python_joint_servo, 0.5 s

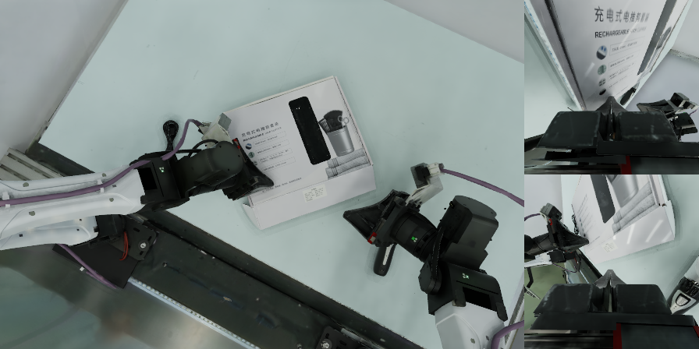R joints 10 79 45 -22 -45 14, 255 -133 110, 25 76 -59, 30 -64 -70, 0. L joints -43 79 35 -3 -3 -95, 240 45 75, 53 -43 -73, 58 -43 69, 0. Camera 148 3 757, 14 8 -99, 46 -89 0
right.servo_j([0.166, 1.385, 0.786, -0.393, -0.788, 0.244])
right.gripper.move(0.000)
left.servo_j([-0.752, 1.371, 0.607, -0.056, -0.048, -1.653])
left.gripper.move(0.000)

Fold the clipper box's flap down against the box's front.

right.servo_j([0.220, 1.557, 0.799, -0.197, -0.755, 0.300])
left.servo_j([-0.751, 1.373, 0.609, -0.068, -0.050, -1.650])
